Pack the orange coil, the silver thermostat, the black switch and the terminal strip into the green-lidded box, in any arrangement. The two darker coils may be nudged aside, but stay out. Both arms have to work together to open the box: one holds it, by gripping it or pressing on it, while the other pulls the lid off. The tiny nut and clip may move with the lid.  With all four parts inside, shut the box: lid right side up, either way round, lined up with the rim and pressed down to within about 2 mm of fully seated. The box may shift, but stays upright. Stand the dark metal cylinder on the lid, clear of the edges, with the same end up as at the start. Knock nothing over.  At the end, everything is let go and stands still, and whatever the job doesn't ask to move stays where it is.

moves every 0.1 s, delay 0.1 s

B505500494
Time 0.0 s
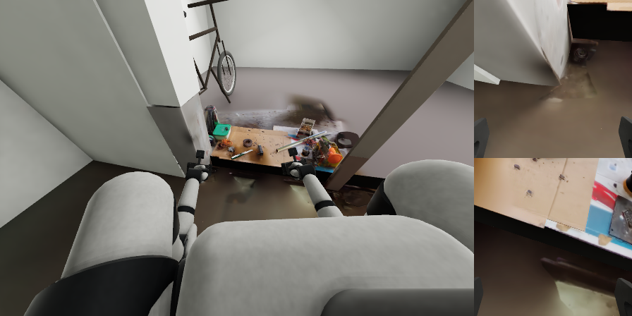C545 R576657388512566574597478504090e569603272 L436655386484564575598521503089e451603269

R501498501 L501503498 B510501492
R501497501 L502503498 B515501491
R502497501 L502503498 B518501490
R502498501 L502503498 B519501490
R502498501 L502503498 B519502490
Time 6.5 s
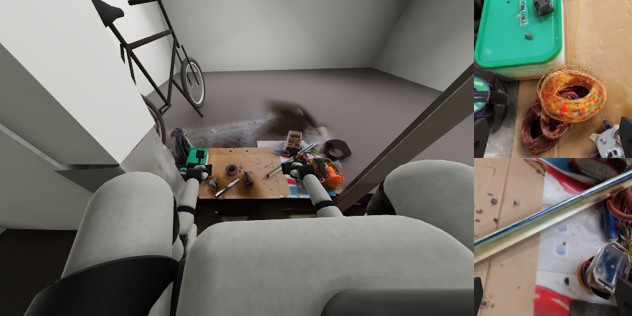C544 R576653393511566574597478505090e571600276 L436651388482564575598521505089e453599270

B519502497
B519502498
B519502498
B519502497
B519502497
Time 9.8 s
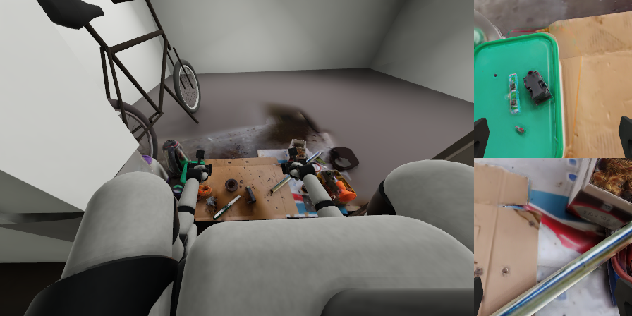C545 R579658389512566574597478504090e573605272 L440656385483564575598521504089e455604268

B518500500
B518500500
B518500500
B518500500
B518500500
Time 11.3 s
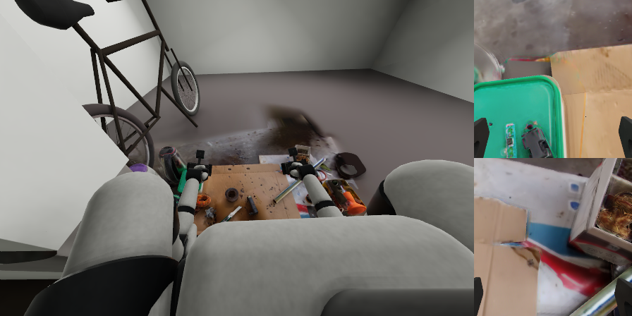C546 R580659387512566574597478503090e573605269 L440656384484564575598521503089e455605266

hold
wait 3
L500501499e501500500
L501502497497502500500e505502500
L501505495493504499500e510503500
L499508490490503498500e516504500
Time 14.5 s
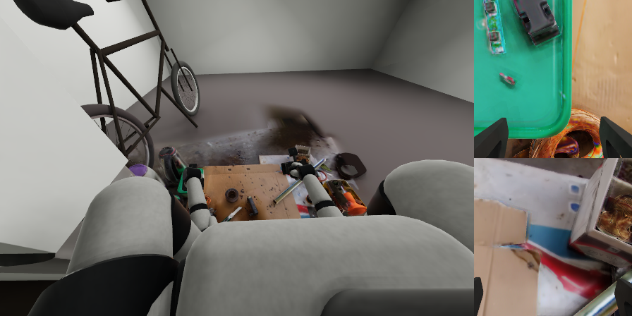C545 R577655392512566574597478503090e569601276 L433669366497592539600500506058e470603276

L503505510502501500492
L502503511502501500493
L501505511502500501493
L502505510502500501495
L503503510
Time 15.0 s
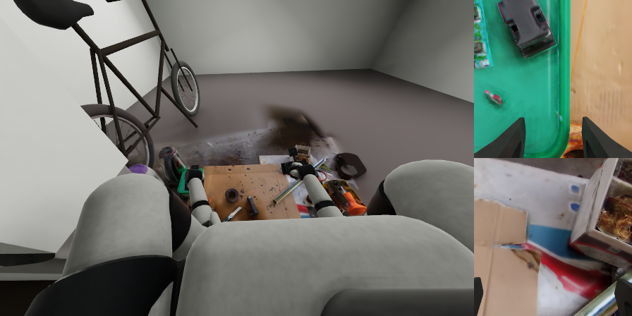C545 R577655392512566574597478503090e569601276 L434675369497592539600501506038e471601280

L500502510
L500502509
L501502506
L502502505
L502501504501501499472
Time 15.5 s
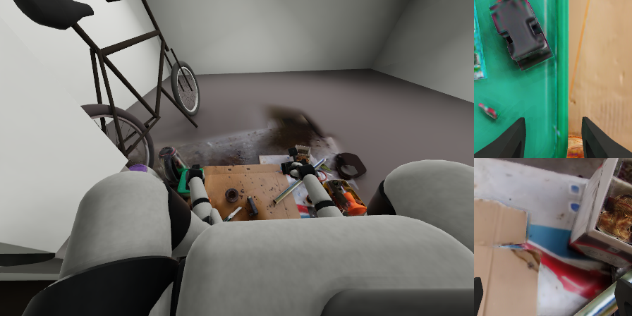C545 R577655392512566574597478503090e569601276 L433675371496592540600501507038e471600282

L502501504501501499472
L505501503501501499484
L501501501
L501501501
hold
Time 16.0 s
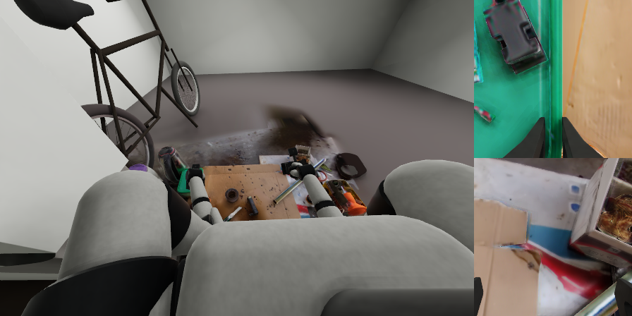C545 R577655392512566574597478503090e569601276 L434675372497591541600500507011e472600283

hold
L502504500
L503506498
L503506498
L502506497500501500489
L502505497500501500489
L502505496499500499491
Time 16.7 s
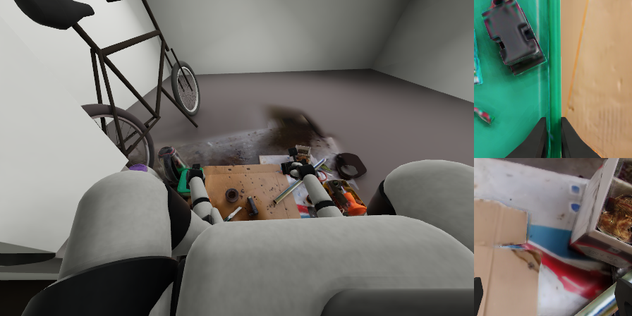C545 R577655392512566574597478503090e569601276 L434675373497590542600501506007e472600283

L502505495499500499493
L503505495499500499494
L503505495499500499494
L502505495
L502505495
L502504495
L502504495
L502504496
L502504497
L502504497
L502504496
L502504496
L502504497
L502504497
L502504496
L502504496
L502504496
L502504497
L501502497
L501501498
R495504502498499501494 L500495499
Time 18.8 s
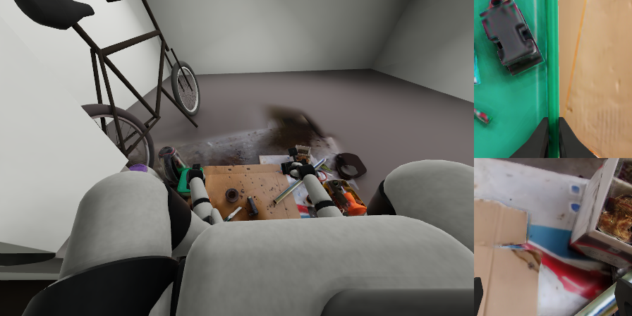C545 R577655392512566574597478503090e569600277 L434675373497590543600501506007e472600282

R490509503496498501494 L499490499
R481517506492497502481 L511488504499501500494
R472522508489495504484 L523486510500503501494
R479512507493496503493 L519487511
R482508508495497502486e488494516 L523488513502504501494
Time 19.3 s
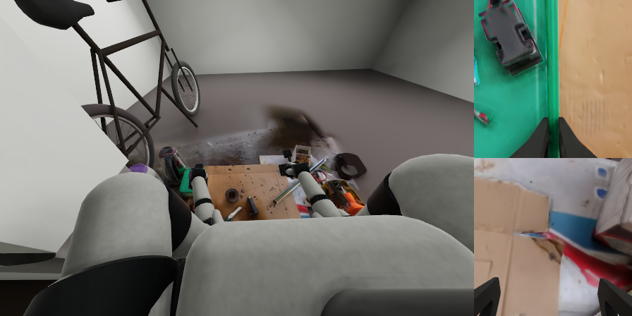C545 R569663394507575566598482510067e566597283 L442674373501592540600498502007e473601281

R479515507492497503486e486490521 L525487514502506502494
R477516505492497504492 L524488513502506502494
R477513508492496503486 L526487509502509501494
R474518509491496503485 L528488504502514502494
R477511508494497503493 L519490503502511501494
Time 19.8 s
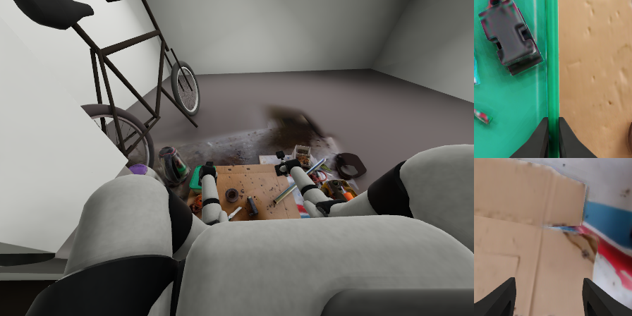C545 R560673395501585553598487518036e560591294 L457672375507591540599499486007e475602279

R479507511495497503486 L508493496501510502494
R486505508496497502485 L498491499502507502494
R479508507495496503492 L507491496502511501493
R477503511497497504500 L505490501502507501493
R482505507498498503500e484505508 L500495504502504502493
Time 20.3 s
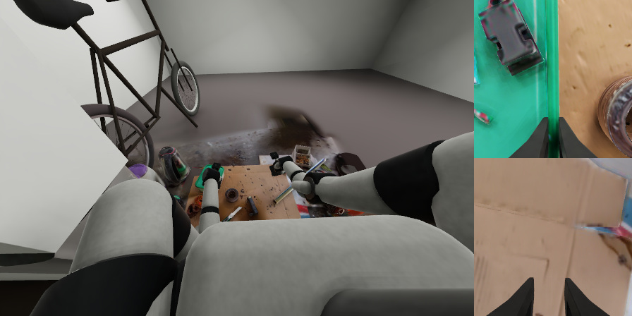C545 R554676398497589546597492522021e552581307 L463671370514591538595498470007e470606272

R479513503497496503487e479515503 L499499498502508502493
R486517500494497502487e481517505 L502495500502508502493
R474522499494496504494 L503497497502510502493
R479516506495498503500 L499500499502506502493
R489512506496499501500 L498499503503504502493
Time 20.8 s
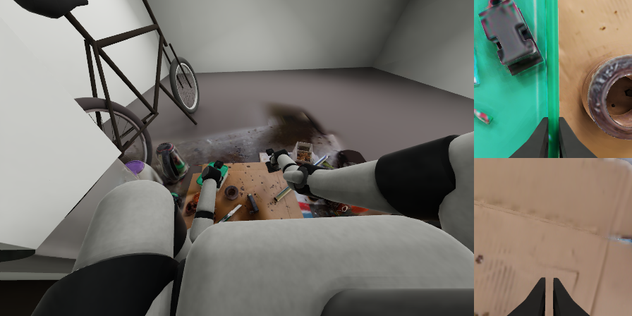C545 R553675395492591540596496527005e553580306 L471666362518592536592498460007e470609263

R490513505496499501494 L498501497502508502493
R487516504495498502494 L505498491503516501493
R489514502496498502500 L499497496503511502493
R494511501 L497501496503509502493
R499505501 L502500494502511501493
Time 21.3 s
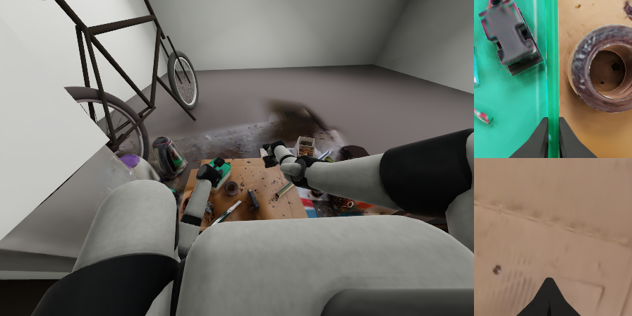C545 R546666397490593534596500529000e548573308 L469655356523592532584498446007e455606259

R499503500 L504495496503511500493
R499502500 L503497499503508500493
R499503499 L503498500503507500493
R500503499 L502498501502505500494
R500503500 L501499503502503500494
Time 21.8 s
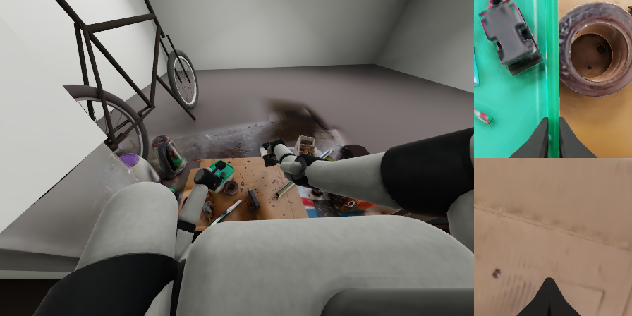C545 R546664397490593534596500529000e548572309 L471654353526592530576500435007e451605255

R500502500 L502502504
R500502500 L503503504
R500502501e497504498 L503503504
R502502501e496506497 L502503504
R503503500e495505498 L502502504
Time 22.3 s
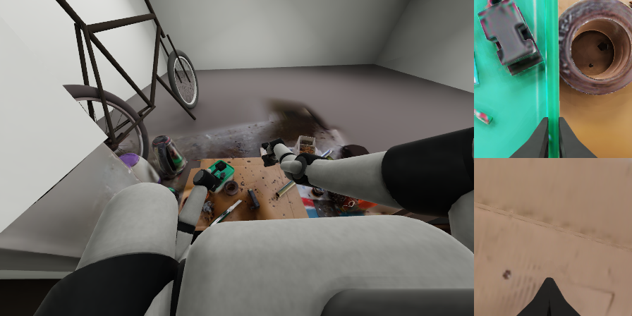C545 R544663397488593534595501530000e548571309 L471655353527591530575500434007e451605254

R503507496e495503499 L502502503
R501505498e495503499 L501502502
R500503500e494503499 L501502502
R500502501e494503499 L501502502
R499502500e494503499 L501502502
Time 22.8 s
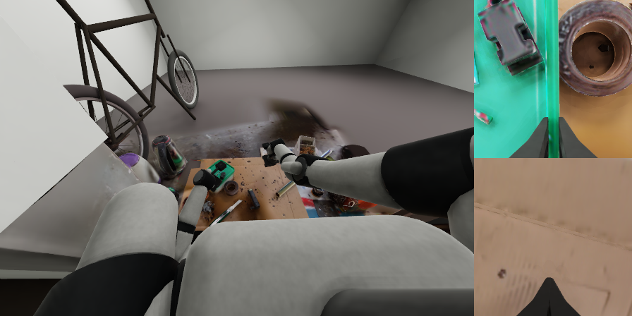C545 R545664397489593534596501529000e549572309 L471655354527591531575500434007e451605255

R499503500e494502499 L501502502
R500503499e494502499 L501502502
R500502501e494502499 L501502502
R500502500e493502499 L501502502
R500503499e493502499 L502502502
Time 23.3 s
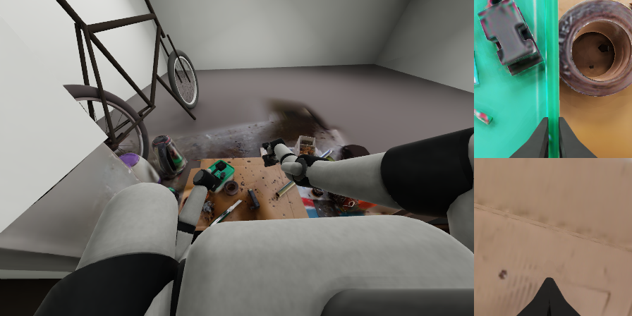C545 R545664397489593534596501529000e549572309 L471655354527591531575500434007e451605255

R500503500e493501500 L501502502
R501503500e493500500 L501502502
R500502501e492500500 L501502502
R499503500e492500500 L501502502
R502503502501500499500e501505499 L501502502
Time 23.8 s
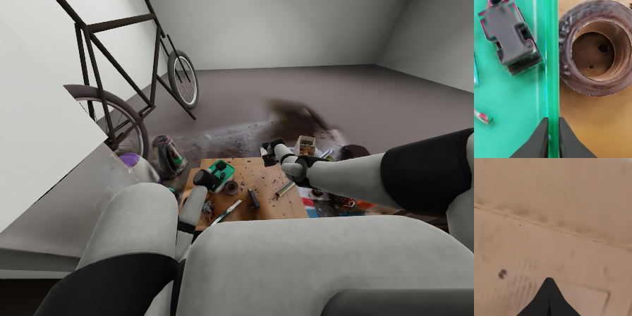C545 R545664397489593534596501529000e549573308 L471655354527591531575500434007e451605255

R508503506504499498500e504511496 L501502502
R515501512508498495500e508518491 L500502503
R521502513511498494500e512525486 L500502502
R519504512513496494500e515530481 L501502502
R512504508514493494500e516533476 L501502502
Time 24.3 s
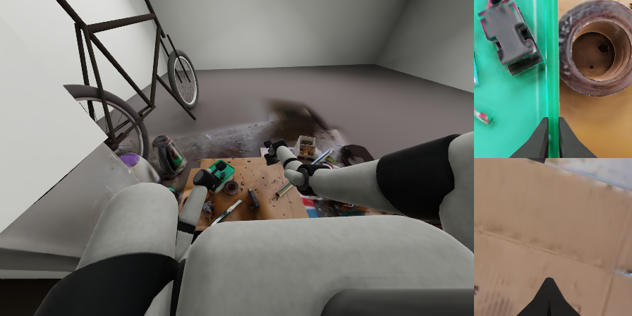C545 R551662403494588548594489532000e553581303 L471655354527591531575500434007e451605255

R495503503515490495500e517536471 L501502502
R476503495516488498500e517537465 L501502502
R457504482515485501500e517537460 L501502502
R440506467513483505500e517535456 L501502502
R426506453511482509500e516531454 L501502502
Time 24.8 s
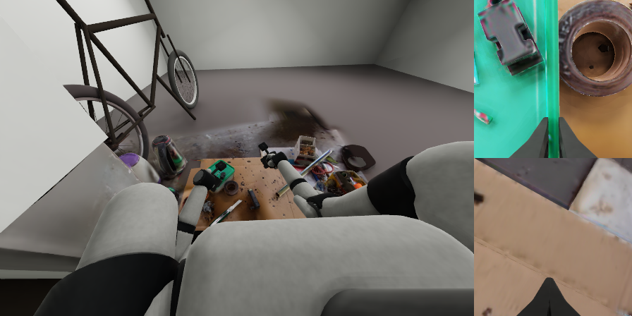C545 R539659401484573567586477546000e561594289 L471655354527591531575500434007e451605255

R419503440508482512500e515526453 L501502502
R417498431506483514500e513522454 L501502502
R423492427504485516500e512517457 L501502502
R433488429502487517500e511513461 L501502502
R447487438500490515500e509509468 L500502502
